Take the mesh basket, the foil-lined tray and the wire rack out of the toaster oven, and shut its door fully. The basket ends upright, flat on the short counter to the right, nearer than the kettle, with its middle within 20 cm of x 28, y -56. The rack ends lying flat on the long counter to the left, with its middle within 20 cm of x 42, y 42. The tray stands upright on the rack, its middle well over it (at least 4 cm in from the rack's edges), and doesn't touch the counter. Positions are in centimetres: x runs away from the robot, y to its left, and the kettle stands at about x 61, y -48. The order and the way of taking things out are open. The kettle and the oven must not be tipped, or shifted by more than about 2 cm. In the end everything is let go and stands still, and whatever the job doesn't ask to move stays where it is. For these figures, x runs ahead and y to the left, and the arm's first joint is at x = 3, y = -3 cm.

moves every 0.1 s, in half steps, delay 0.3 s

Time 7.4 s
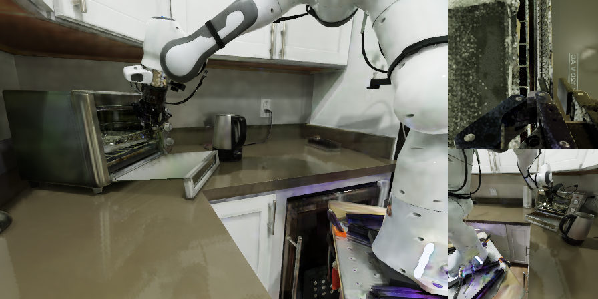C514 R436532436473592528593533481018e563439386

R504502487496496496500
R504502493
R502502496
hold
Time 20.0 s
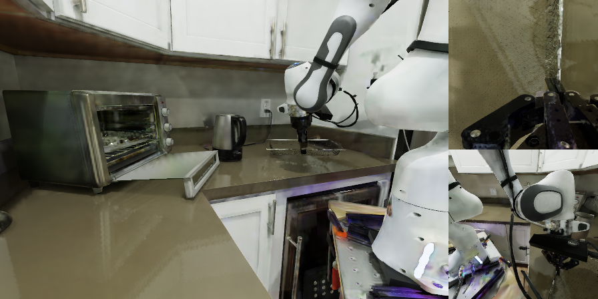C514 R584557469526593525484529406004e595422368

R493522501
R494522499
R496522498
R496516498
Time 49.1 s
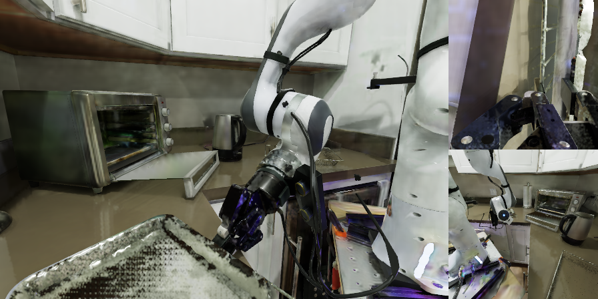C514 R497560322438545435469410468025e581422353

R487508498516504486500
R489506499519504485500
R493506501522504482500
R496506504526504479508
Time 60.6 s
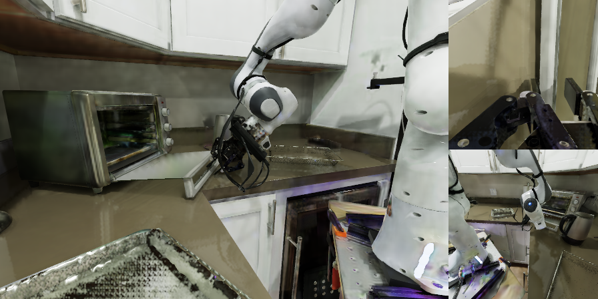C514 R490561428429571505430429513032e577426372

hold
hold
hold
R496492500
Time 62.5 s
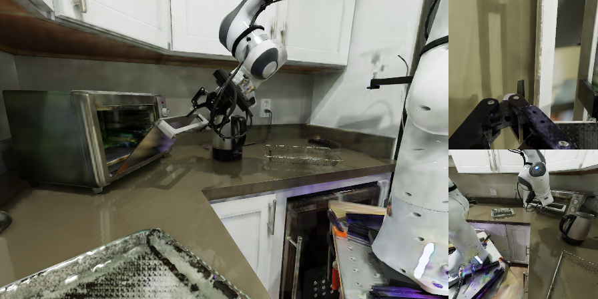C514 R473521429424565504435424511059e590421357

R388482545499506497500
R389494548499508497500
R389500548501508498500
R406504545501508498500
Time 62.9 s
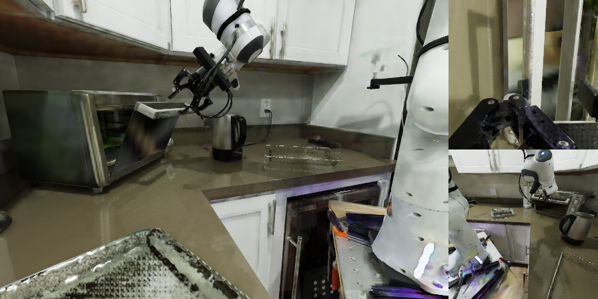C514 R459508431423564505437423510059e586421359

R410508542501506498500
R417510541501506498500
R429516539501506498500
R434518539501508498500
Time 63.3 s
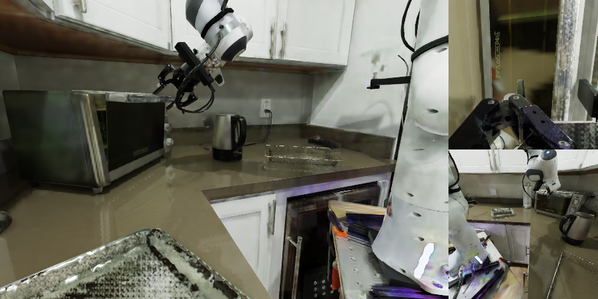C514 R446504433423564505437423510059e580424364

R438518536501508498500
R433520536501508498500
R438524534501506498500
R452522534501506498500
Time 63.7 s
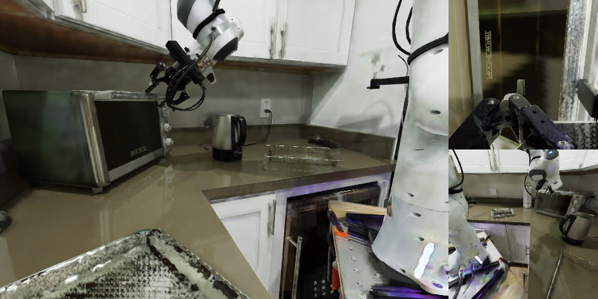C514 R440503435423564505437423510059e575425366

R461518534501506498500
R463514533501508498500
R463514531501508498500
R463514529501506498500
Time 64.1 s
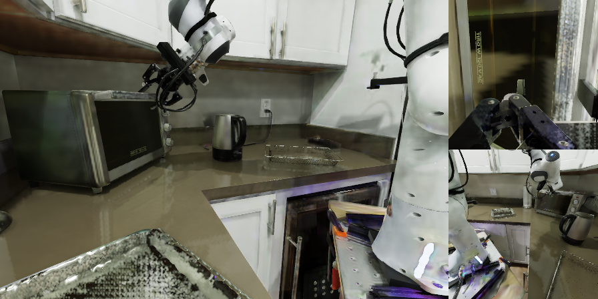C514 R434504436423564504437423510059e571428369

R468516529501506498500
R474516530501506498500
R479516530501506498500
R482516527501506498500
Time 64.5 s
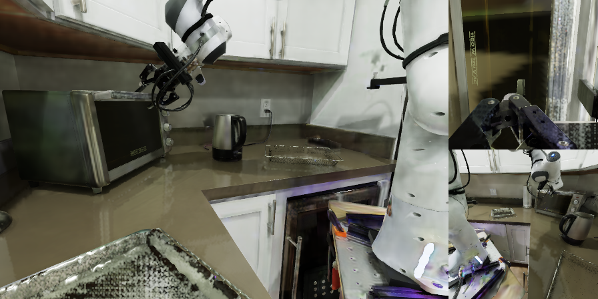C514 R432504436423564504437423511059e570428370

R483516525501506498500
R483516525501506498500
R484514523501506498500
R488512516
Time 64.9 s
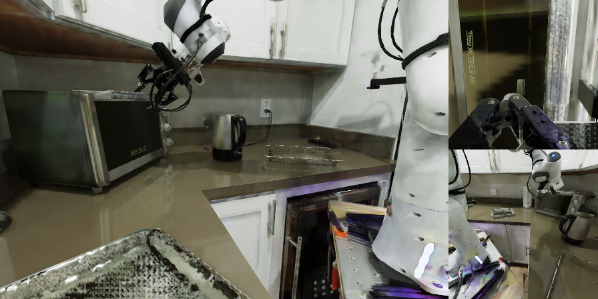C514 R431504437423564505437423511059e569429371

R493506510
R494500504
R494498499
R494498499
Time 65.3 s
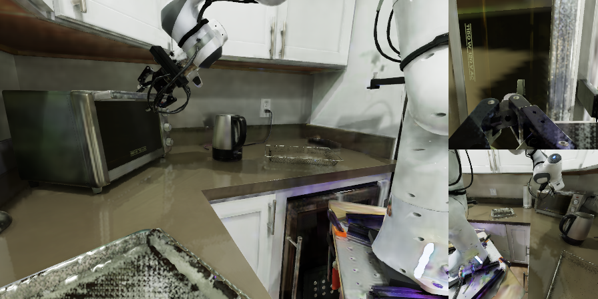C514 R430506439424564507437424512059e567430372

R526470497502500501507
R559442494502500501507
R598430486502500501527
R634426473500500500522
R665448455496498498519
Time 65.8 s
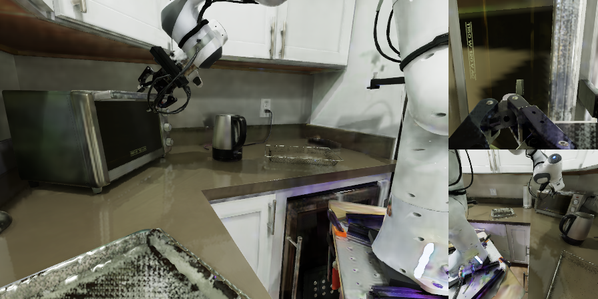C514 R430506440424564507437424512063e568430372

R682468443495496497509
R646486445495494497500
R605496449496492498500
R564500456497492501500
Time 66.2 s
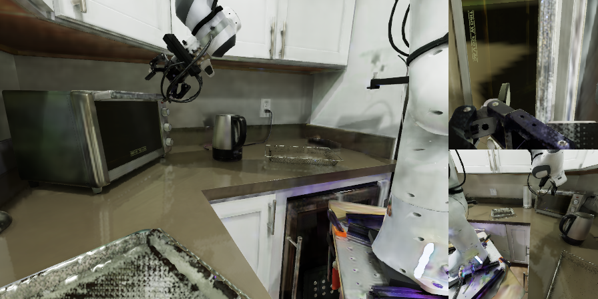C514 R442497442423564510438423512088e576425367

R541504462497492501500
R530506470499492502500
R527504473499492502500
R524498478499494502500
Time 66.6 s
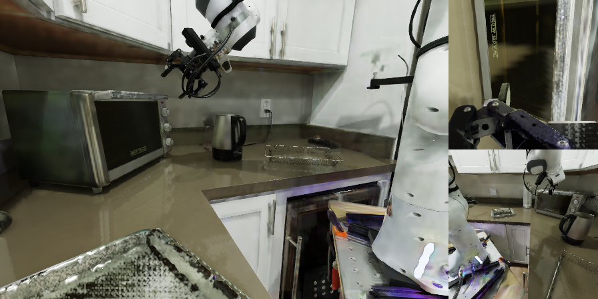C514 R454495439424564510437424513088e586422360

R519494485
R512494490
R503496495
hold
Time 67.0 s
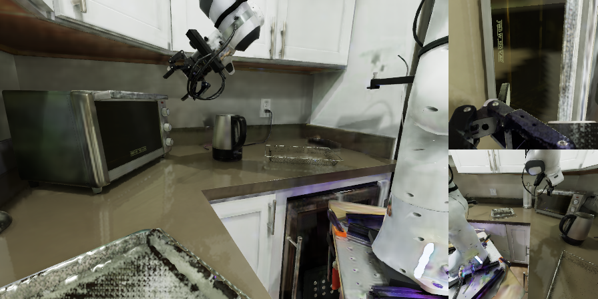C514 R457496436424564507437423512088e588421359

R495504502
R496504504
R495504506
R495504506
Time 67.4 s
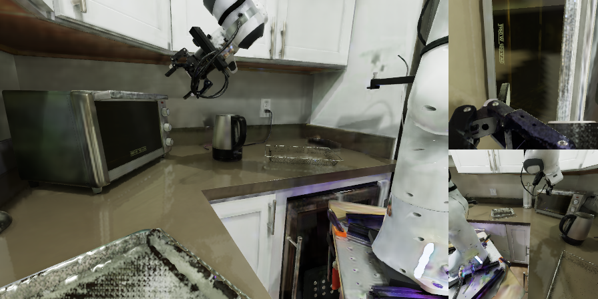C514 R458495435423564507437423512088e590421357

R495502506
R495502506
R493502505
R494502504
R494500504
R494498504
R494496504
R496496503
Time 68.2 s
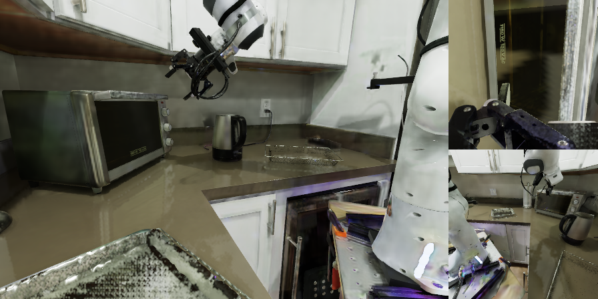C514 R458496435424564507437423512088e589421357

hold
hold
hold
hold
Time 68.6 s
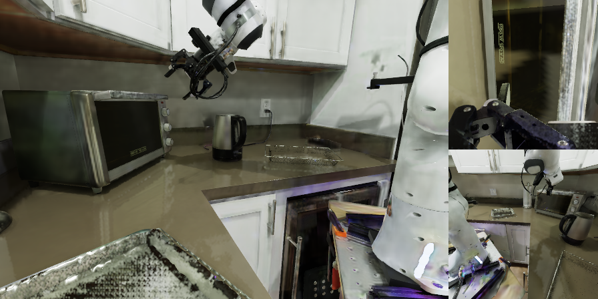C514 R458495435423564507437423512088e589421357

hold
hold
hold
hold
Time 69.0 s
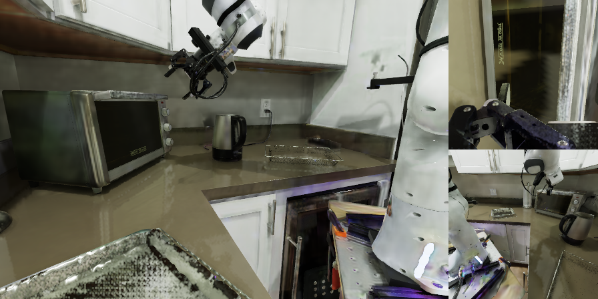C514 R458495435423564507437423512088e589421358

hold
hold
hold
hold
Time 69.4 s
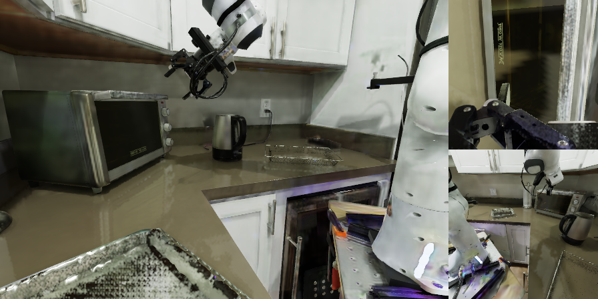C514 R458495435423564507437423512088e589421358

hold
hold
hold
hold
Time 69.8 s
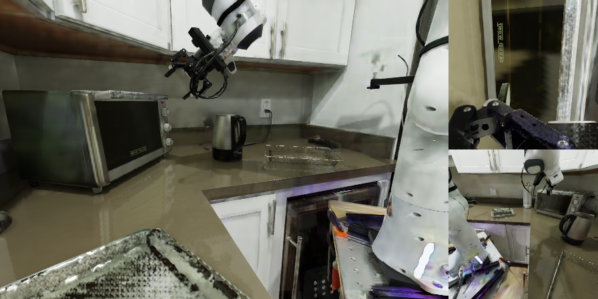C514 R458495435423564507437423512088e589421358

done
